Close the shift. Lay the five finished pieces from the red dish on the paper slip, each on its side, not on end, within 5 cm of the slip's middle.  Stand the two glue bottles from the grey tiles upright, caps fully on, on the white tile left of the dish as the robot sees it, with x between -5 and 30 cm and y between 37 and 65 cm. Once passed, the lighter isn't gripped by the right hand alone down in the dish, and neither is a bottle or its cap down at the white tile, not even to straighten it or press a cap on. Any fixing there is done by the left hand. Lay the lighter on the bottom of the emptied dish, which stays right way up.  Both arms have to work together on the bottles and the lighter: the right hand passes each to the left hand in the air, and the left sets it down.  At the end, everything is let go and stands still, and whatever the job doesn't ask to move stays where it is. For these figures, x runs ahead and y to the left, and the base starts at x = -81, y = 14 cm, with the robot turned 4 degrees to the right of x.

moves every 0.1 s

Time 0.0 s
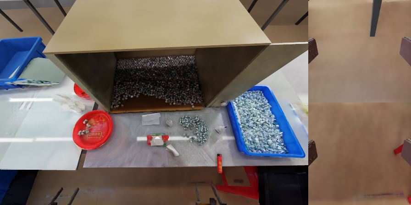C563 R568703213502569572600499498094e567660091 L363712207501565576600501498094e357662081 E500534

R500493500e500493500 L500493500e500493500 B500500501
R500487500e500486500 L501485501e500486501
R500483500e500482500 L500481502e499482501
R500483501e500482500 L500482501e499482501
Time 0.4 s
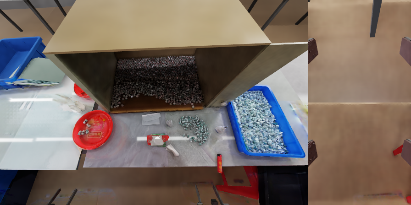C563 R568697213502569572600499498094e567655091 L363707207501565576600501498094e357658081 E500534

R500483500e500483500 L501481501e500483500
R500482500e500483500 L501481501e500483501
R501483500e501482500 L500482501e500482500
R500483500e500482500 L500482501e500482500
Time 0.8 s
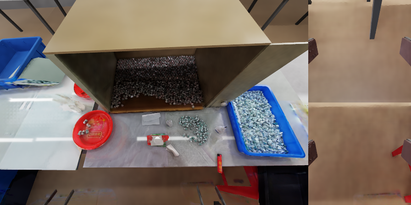C563 R568690213502569572600499498094e567648091 L363700207501565576600501498094e357651081 E500534

R500482500e500483500 L501481501e500483501
R500482500e500483500 L500482501e500483500
R500483500e500482500 L500482501e499482501
R500483501e500482500 L501481501e499482500
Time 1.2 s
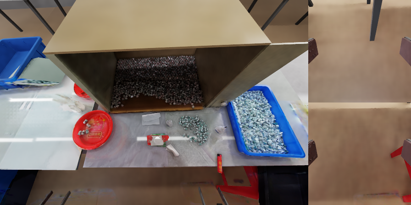C563 R568683213502569572600499498094e567641091 L362693207501565576600501498094e357644081 E500534

R500483501e500482500 L501481501e500483500
R500482500e500483500 L500482501e500483501
R500482500e500483500 L500482501e500483500
R500489500e500488500 L500488501e500488501
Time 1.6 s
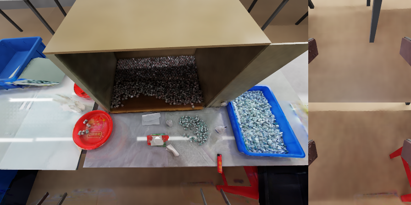C563 R568677213502569572600499498094e567635091 L363686207501565576600501498094e357638081 E500534

R501496500e500495500 L501495501e500495501
Re500498500 Le500498500
Re500498500 Le499498500
Re500498500 Le499498500
Re500498500 Le500498500
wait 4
R490488495498498499500 L509486500493503502500
R481476491496496498500 L518473500486506504500
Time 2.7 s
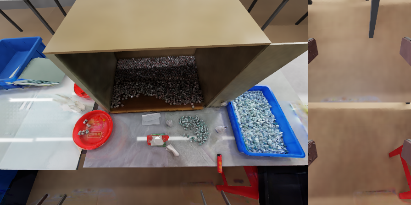C563 R566673211502571570600498500094e567634092 L365682206501571570600503495094e356636087 E500534

R473466488494493498500 L526459502481509505500
R468459485492491498500 L531451502477510505500
R467455485492491497500 L531446503479510504500
R468454485492491497500 L531445503482510503500
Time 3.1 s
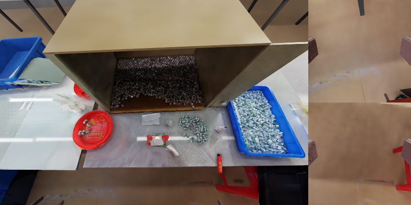C563 R552656205496579561599495513094e564631103 L377662206504590544598506479094e358627117 E500534

R469453486492490498500 L529444503485509502500
R471451487492490498500 L527443503487508502500
R472449487492489498500 L526442503489507501500
R472448488493489499500 L526442502490506500500
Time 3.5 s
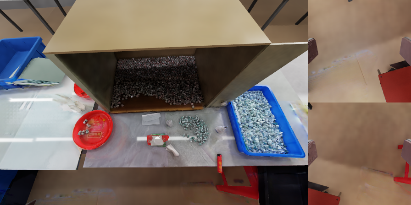C563 R539635199489587549596496529094e560621123 L389638207505597524594503467094e368609141 E500534

R473448489493489500500 L521452502491505500500
R474448488493488500500 L517461502493505500500
R479457490494490500500 L509479501497503500500
R482466493496493500500 L502495500e492494504
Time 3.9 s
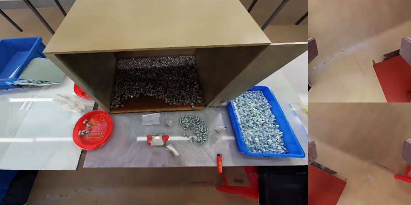C563 R529615195482591538590499543094e555606139 L396625207506598516592500462094e374595150 E500534

R490482496498496500500 Le490498502
R498495500
hold
hold
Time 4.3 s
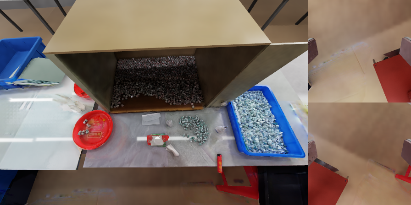C563 R526612194481591536589500546094e553603142 L395626207506599516592500462094e371595151 E500534

hold
B505498501
B509497501
B514495501
B517494501
B517494502
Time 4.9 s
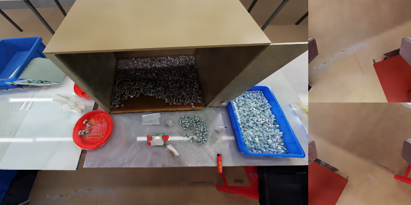C563 R528612197481591536589500546094e554603145 L396626210506599516592500462094e372595154 E500534

B517494502
B517494502
B517494501
B518494502
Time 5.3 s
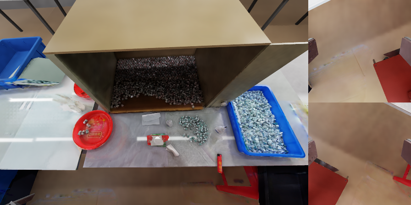C563 R529612202481591536589500546094e556603150 L398626214506599516593500462094e374595158 E500534

B518494502
B518494502
B517493501
B517493501
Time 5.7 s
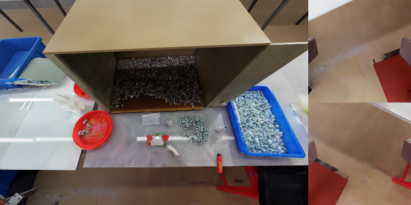C563 R530612207481591536589500547094e557603155 L399626219506599516593500462094e375595163 E500534

B517493502
B517494502
B517494502
B517494502
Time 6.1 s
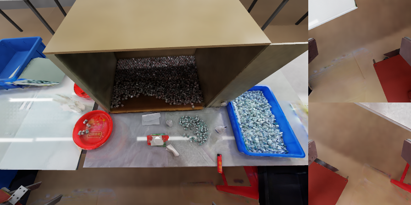C563 R531612212481591536588500547094e559603159 L400626223506599516593500463094e376595167 E500534

B517494502
B518494501
B518494501
B518494501
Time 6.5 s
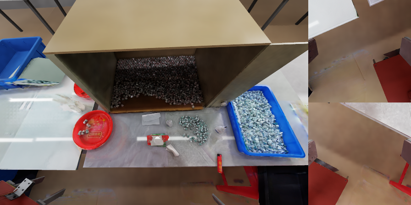C563 R533612217481591536588500547094e560603164 L401626228506599516593500463094e378595171 E500534

B517494502
B517494502
B517494502
B517494502
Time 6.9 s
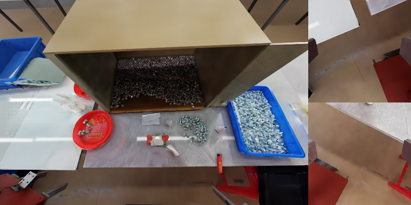C563 R534612221480591536588500547094e561603169 L402626232506599516593500463094e379595175 E500534

B517494502
B517494502
B517494501
B518494501
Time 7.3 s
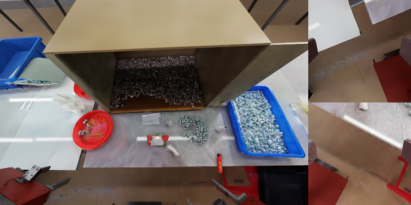C563 R535612226480591536588500548094e562603174 L403626236506599516593500464094e380595180 E500534

B518494502
B518493502
B517493502
B517493502
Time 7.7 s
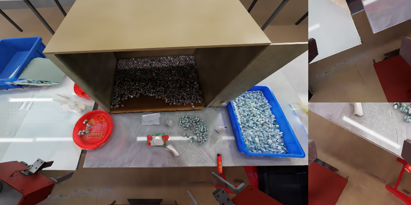C563 R536612231480591536588500548094e564603179 L404626241506599516593500464094e381595184 E500534

B517494502
B517494501
B517494501
B517494501
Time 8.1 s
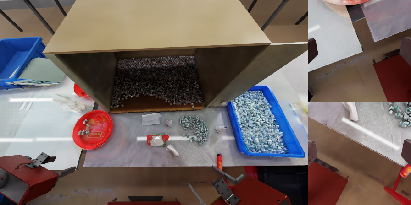C563 R537612236480591536588500548094e565603184 L405626245506599516593500464094e383595188 E500534

B518494502
B518494502
B518494502
B517494502
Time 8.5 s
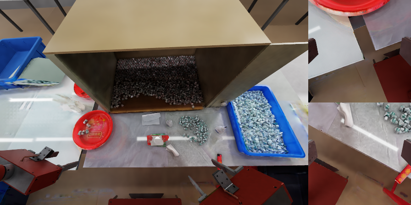C563 R538612241480591536587500549094e566603189 L406626250506599516593500465094e384595193 E500534

B517494502
B517494502
B517494502
B517494501
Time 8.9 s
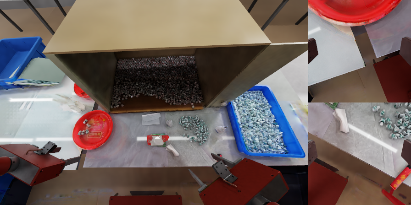C563 R539612246480591536587500549094e567603194 L407626254506599516594500465094e385595197 E500534

B517494501
B517494502
B518493502
B518493502
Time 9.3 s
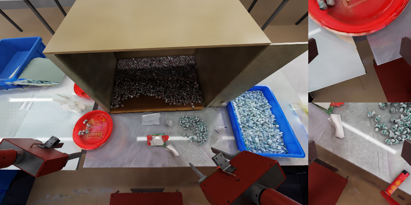C563 R540612250480591536587500549094e569603199 L408626258506599516594500465094e386595201 E500534

B518493502
B517494502
B517494501
B517494501
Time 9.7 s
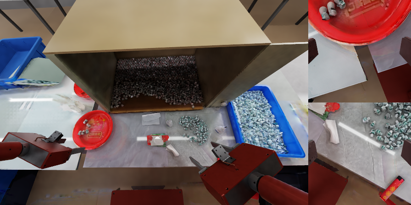C563 R541612255480591536587500549094e570603204 L409626263506599516594500465094e387595206 E500534

B517494502
B517494502
B517494502
B517494502
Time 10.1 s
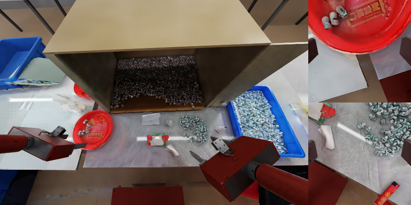C563 R542612260479591536587500550094e571603209 L410626267505599516594500466094e389595210 E500534

B518494501
B518494501
B518494502
B517494502
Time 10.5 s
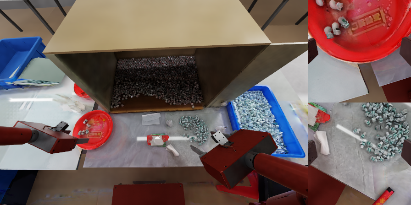C563 R543612265479591536587500550094e572603214 L411626272505599516594500466094e390595215 E500534

B517494502
B517493502
B517493502
B517493501
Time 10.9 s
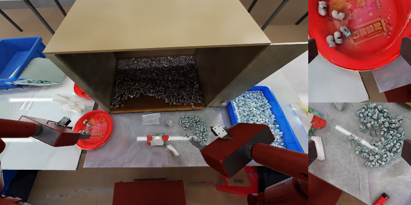C563 R544612270479591535586500550094e573603219 L412626276505599516594500466094e391595219 E500534

B517494501
B517494502
B518494502
B518494502
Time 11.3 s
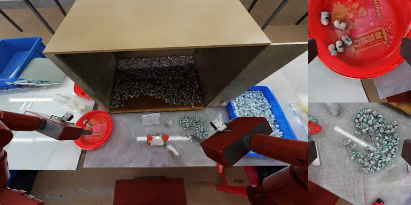C563 R545612275479591535586500551094e574603224 L413626280505599516594500467094e392595223 E500534

B518494502
B517494502
B517494502
B517494502
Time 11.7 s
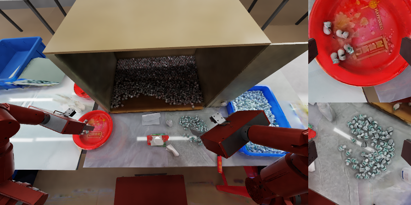C563 R546612280479591535586500551094e575603229 L414626285505599516594500467094e393595227 E500534

B517494501
B517494501
B517494502
B517494502
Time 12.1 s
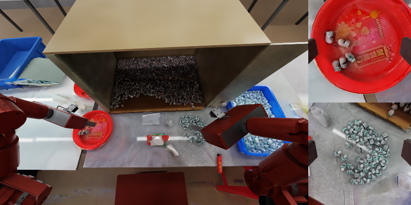C563 R547612285479591535586500551094e577603234 L415626289505599516595500467094e394595232 E500534

B518493502
B518493502
B513495501
B508497500
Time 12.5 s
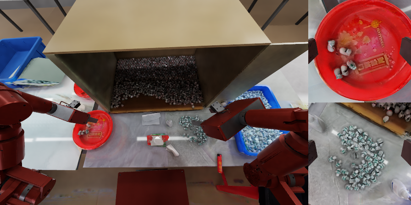C563 R548612289479591535586500551094e578603238 L416626293505599516595500468094e395595236 E500534

hold
hold
hold
hold
R487505501498495497460 L518498495502508494468
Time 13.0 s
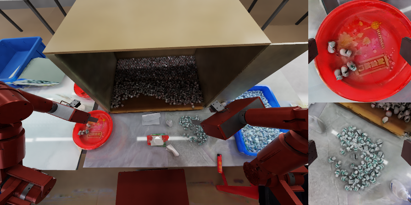C563 R547613289479592534585500553086e577602239 L417625294507598517594499465086e396596236 E500534

R474510501496490495460 L536495490504517488468
R464513502494486494474 L547495485507522484484
R459515503493483493492 L553494483510525482500
R457515503494482493500 L554494483513524482500e493524483
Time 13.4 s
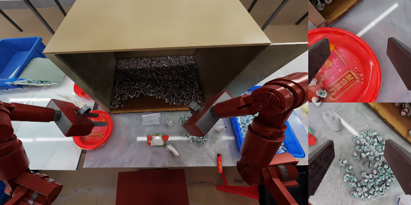C563 R532620290483596521571497570054e569598241 L439622289537590523575486435064e397604230 E500534

R457516502493483494500 L555493483514523482500e490525481
R464513501494486496500 L554494482516523483500
R470510502495488497500 L554494482518521483500
R484505502497493498500 L554494482520519483500
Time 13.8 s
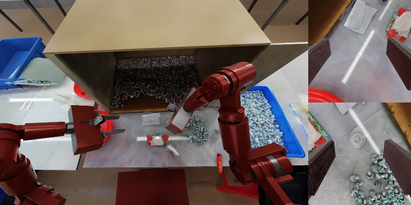C563 R517625290486599510555500583053e561592242 L462619283566570528545493411063e396616220 E500534

R496500500 L554493482521518483500e493526470
L553494482523516484500e491524469
L552495482524514484500
Re495502497 L546495485521510485500
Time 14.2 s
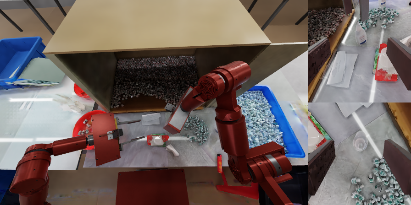C563 R517625290486599510554499584053e559591242 L486616277586541531524521405063e396626207 E500534

Re495502497 L540495486518508487500
L522498492510504494500e494505492
L504500498e490499502
hold
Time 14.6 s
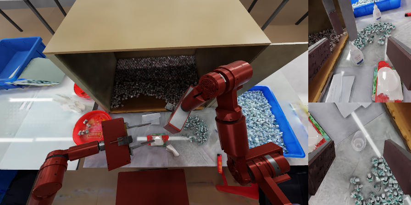C563 R516625291486599510554499584053e559591242 L494615274590530530521531407063e396629201 E500534

hold
hold
hold
hold
